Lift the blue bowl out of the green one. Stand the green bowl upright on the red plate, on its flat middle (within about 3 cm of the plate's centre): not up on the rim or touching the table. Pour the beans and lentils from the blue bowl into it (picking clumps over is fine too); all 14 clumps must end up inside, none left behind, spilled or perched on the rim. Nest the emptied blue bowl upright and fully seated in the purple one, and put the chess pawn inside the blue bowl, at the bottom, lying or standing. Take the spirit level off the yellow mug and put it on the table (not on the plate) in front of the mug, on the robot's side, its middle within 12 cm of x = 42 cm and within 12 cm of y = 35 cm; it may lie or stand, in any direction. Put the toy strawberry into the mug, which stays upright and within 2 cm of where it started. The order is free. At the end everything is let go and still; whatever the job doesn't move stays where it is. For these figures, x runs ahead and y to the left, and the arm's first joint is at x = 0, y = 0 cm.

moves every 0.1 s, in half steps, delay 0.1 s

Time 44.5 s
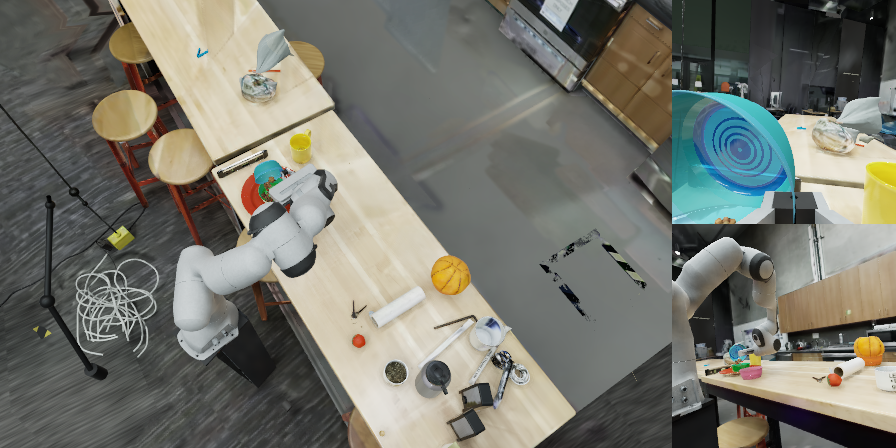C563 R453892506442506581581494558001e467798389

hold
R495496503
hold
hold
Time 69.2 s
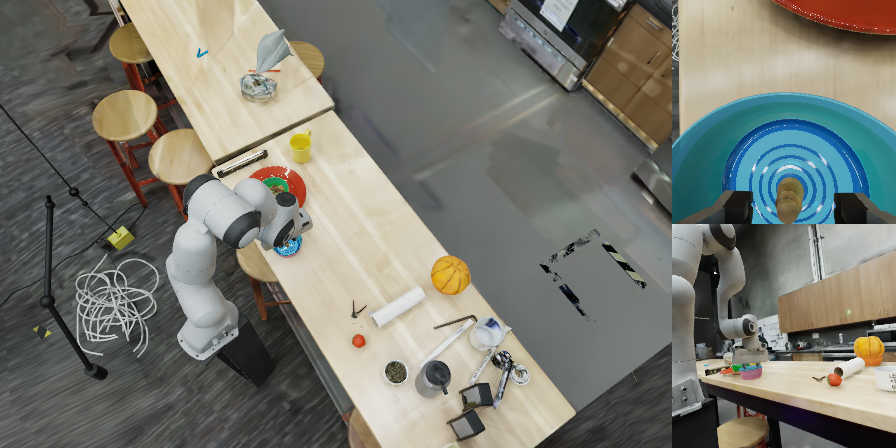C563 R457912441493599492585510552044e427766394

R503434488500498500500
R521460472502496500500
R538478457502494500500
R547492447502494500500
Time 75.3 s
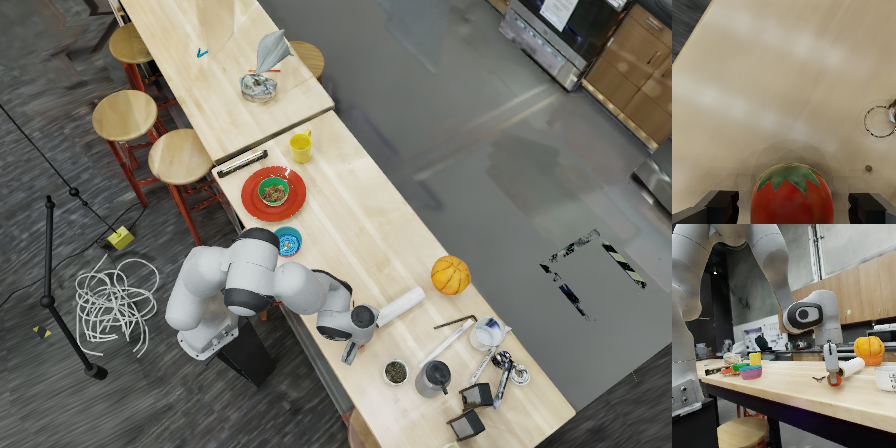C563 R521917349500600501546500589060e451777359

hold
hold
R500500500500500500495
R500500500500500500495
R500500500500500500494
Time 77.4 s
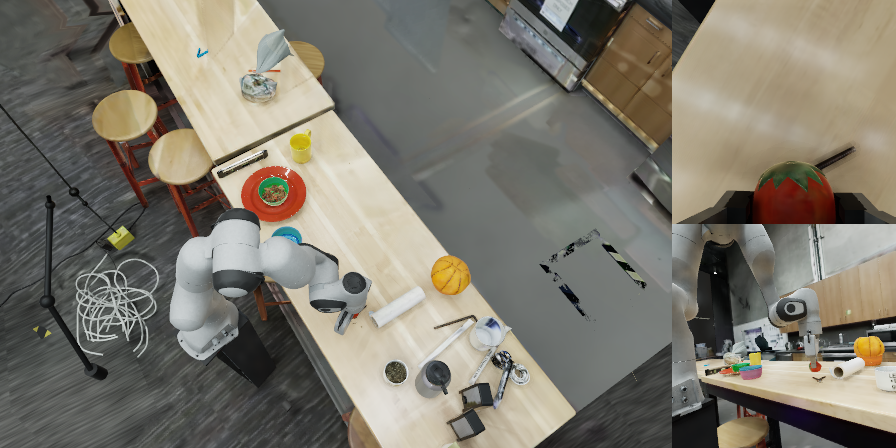C563 R514907375500600500546500589043e441768370

R479486563
R479486563
R481484563
R479486563
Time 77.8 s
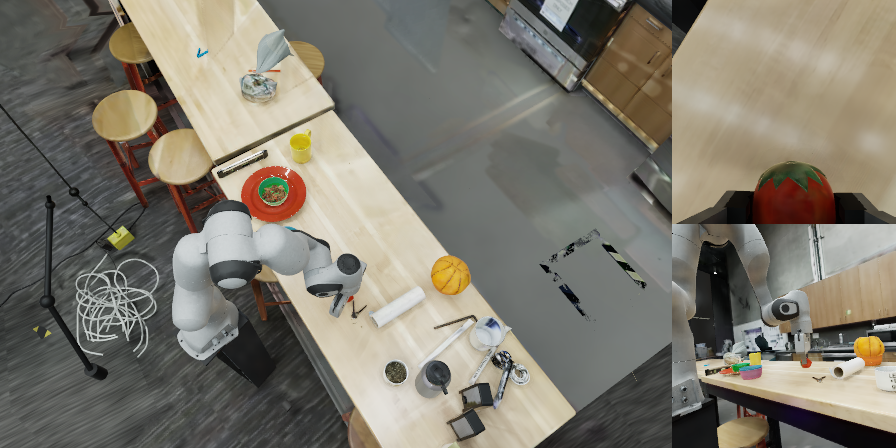C563 R510905389500600500546500589043e437766374

R479486563
R479488563
R481486563
R481488563
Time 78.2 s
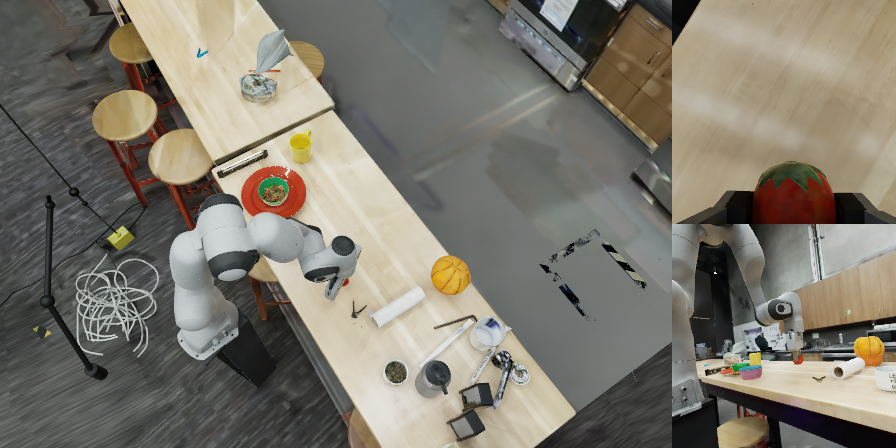C563 R506903403500600500546499589043e434765378

R481486563
R481486563
R482486562
R481488563
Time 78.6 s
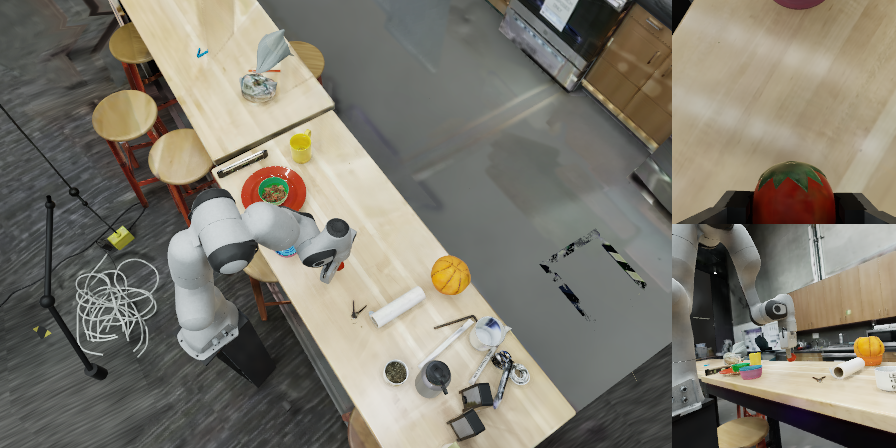C563 R502900417500600501546499589043e432765382

R481488563
R481488563
R481488563
R483490564
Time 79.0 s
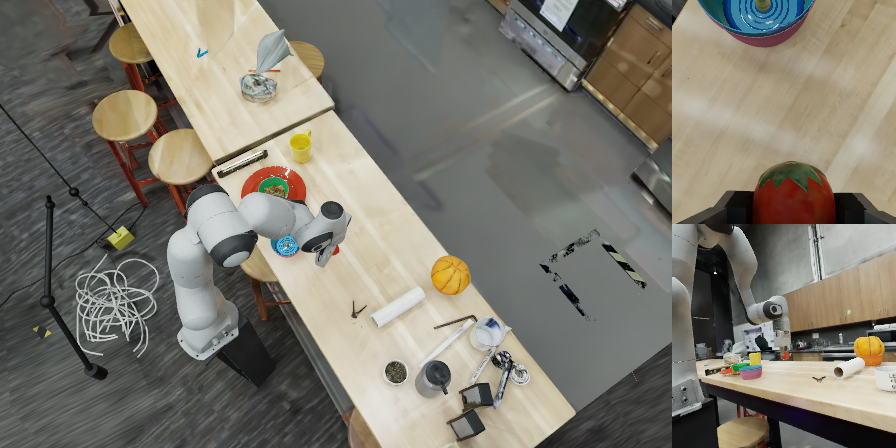C563 R498898430500600501546499589043e431764385

R483490564
R483492566
R483492566
R483492564
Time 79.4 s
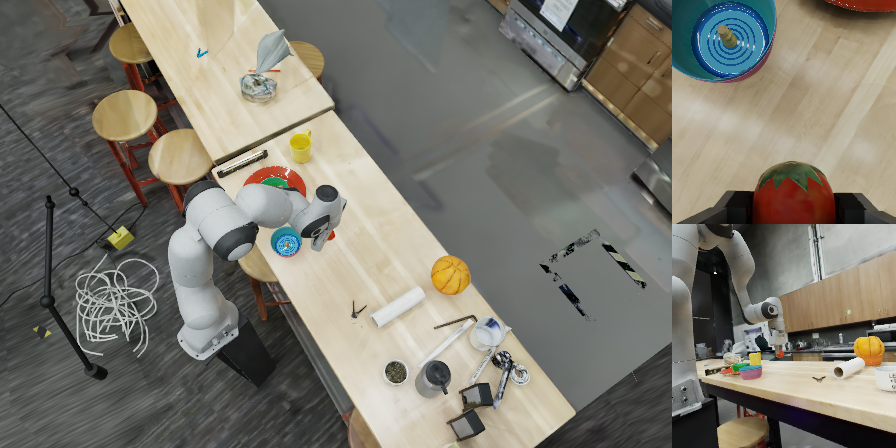C563 R494896444500600501546499589043e430765389

R483492564
R483490566
R483492566
R483492566
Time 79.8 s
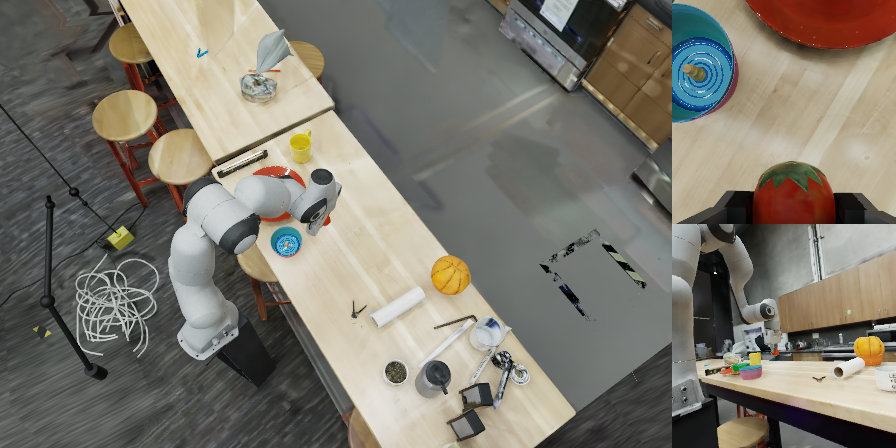C563 R490894459500600501546499589043e431766393

R483492564
R483492564
R483492566
R483494566
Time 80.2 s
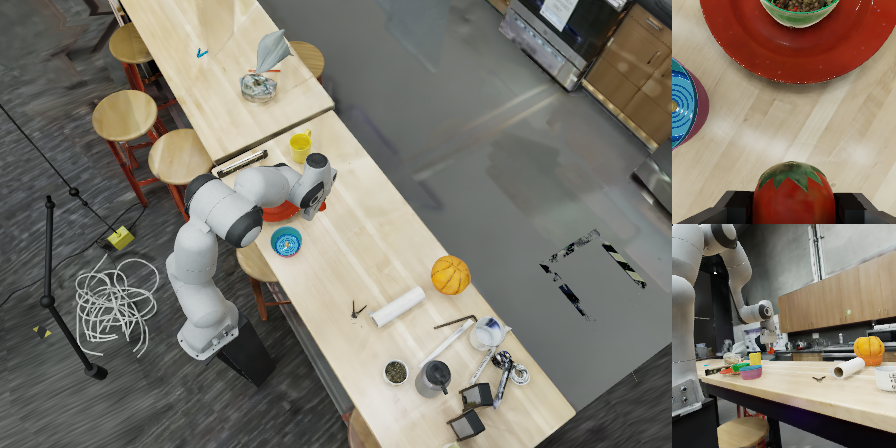C563 R487892472500600501546499589043e432769398

R483494566
R483492566
R485492566
R485492564
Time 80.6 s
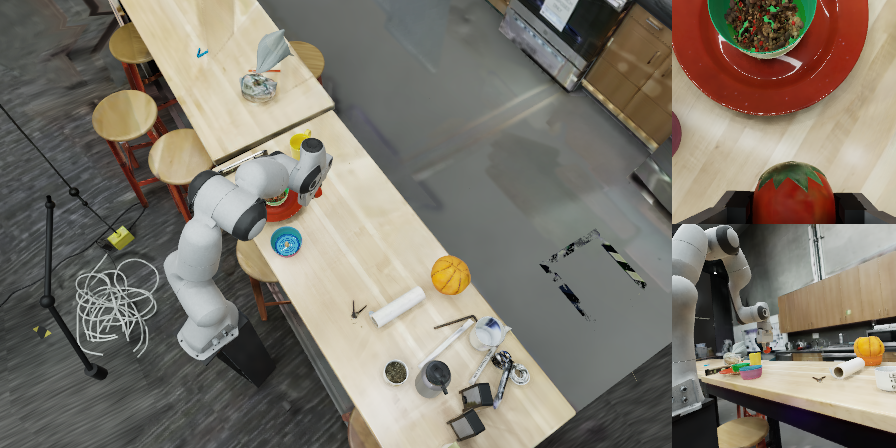C563 R483891486500600501546499589043e433772403

R483494566
R483494566
R483494566
R483494566
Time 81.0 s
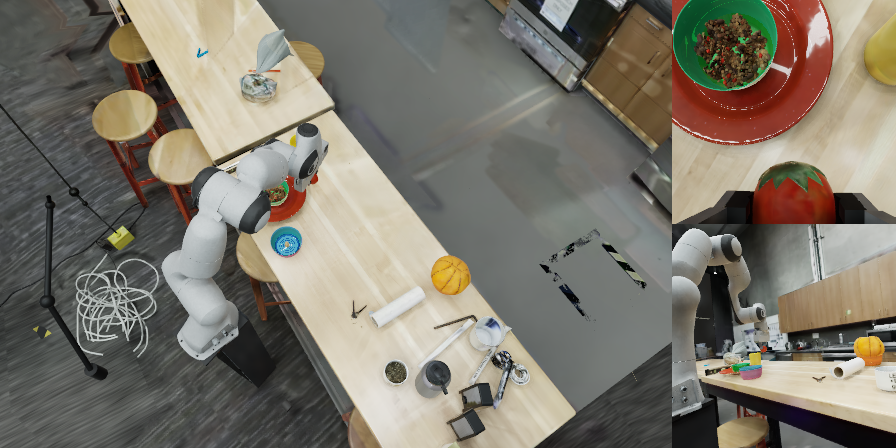C563 R479889500500600501546499589043e434776409

R483494566
R482494568
R482494568
R484494568
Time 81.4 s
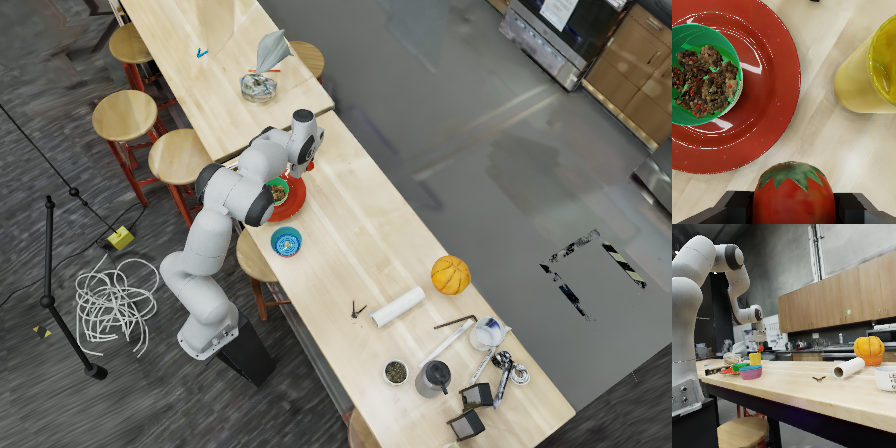C563 R475888514500600501546499589043e435781416

R483496566
R483496566
R483496566
R485496566
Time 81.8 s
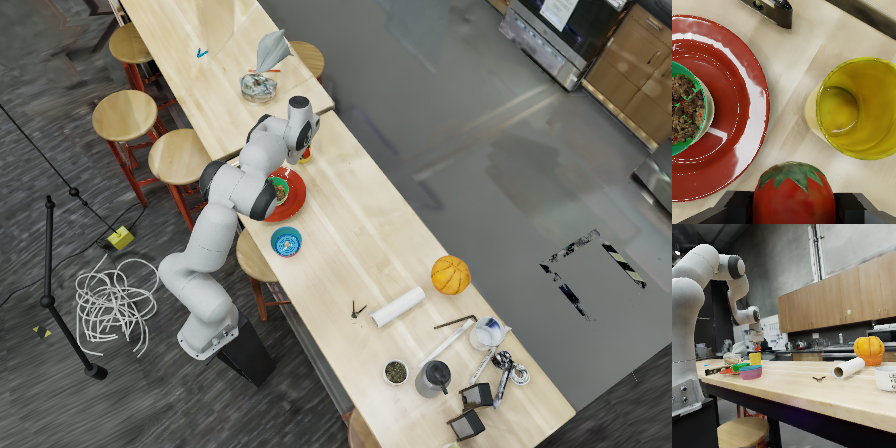C563 R471887528500600501546499589043e435789424

R484502568
R485504564
R487506557
R491502539
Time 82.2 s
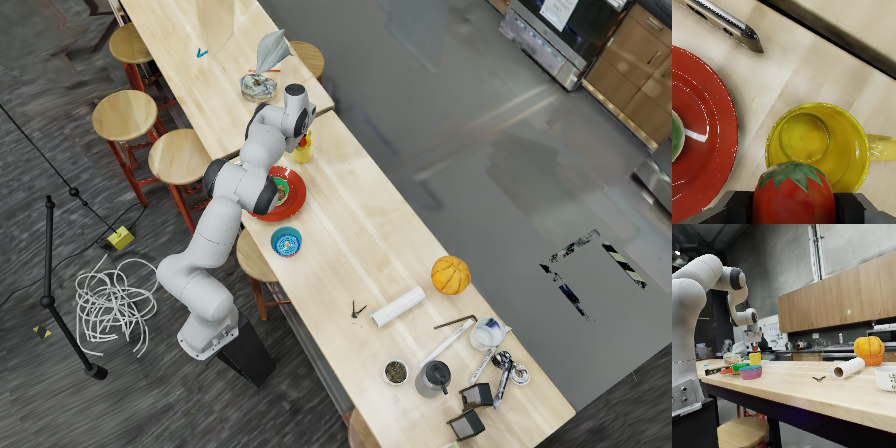C563 R468889541500600501546500589043e434797431

R495512521
R498522508
R499526504
R501520506
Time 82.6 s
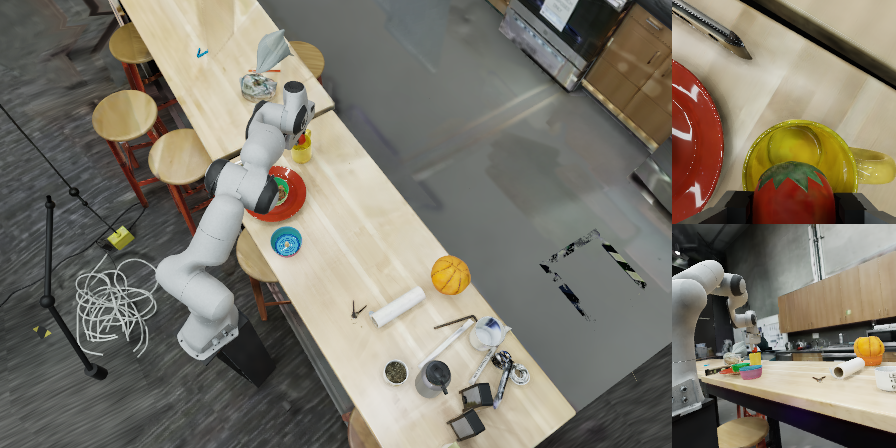C563 R467893543500600500546500589043e434802435

R499512506
R499512506
R499514506
R499514506
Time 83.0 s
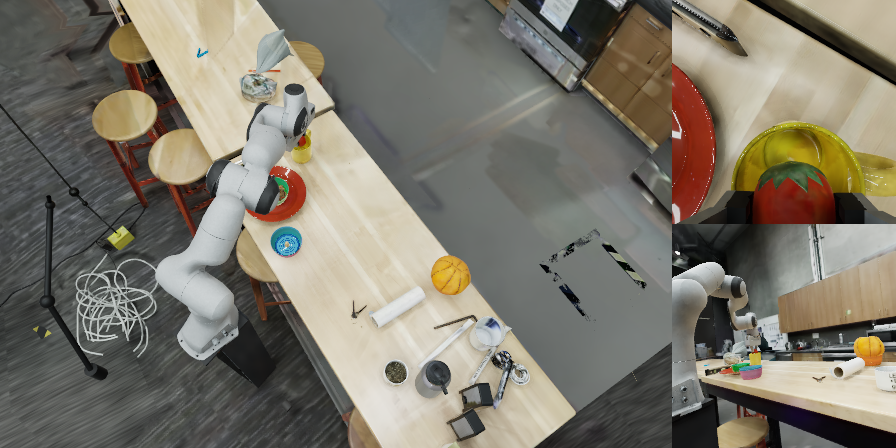C563 R467896544500600500546500589043e434804436

R497512505
R497504503
hold
hold
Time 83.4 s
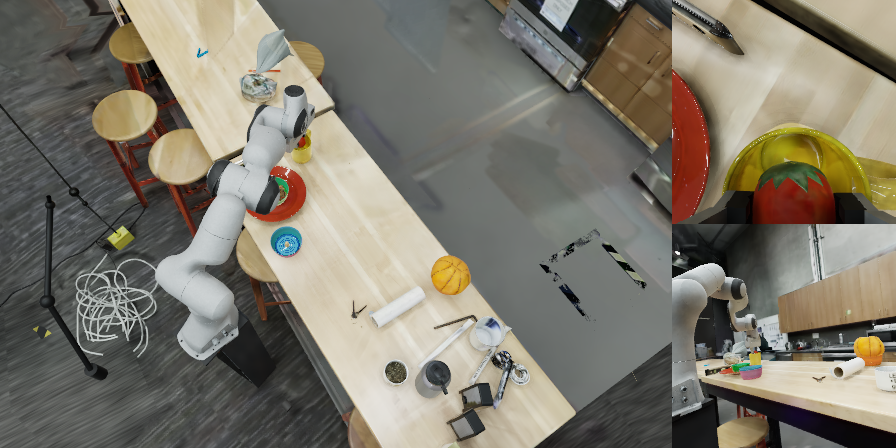C563 R467897545500600500546500589043e434806436

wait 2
R500500500500498500514
R500500500500498500508
hold
R500500500500500500495
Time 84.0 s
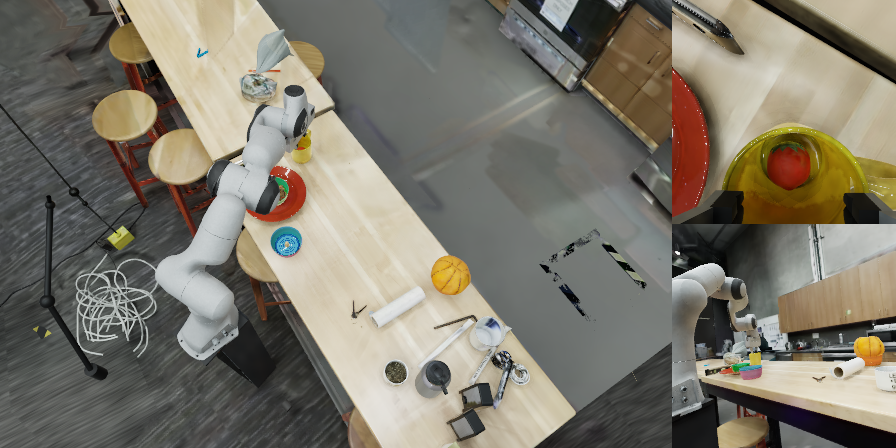C563 R467897545500600500546500589047e434806436

hold
hold
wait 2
R500474500
R500450500
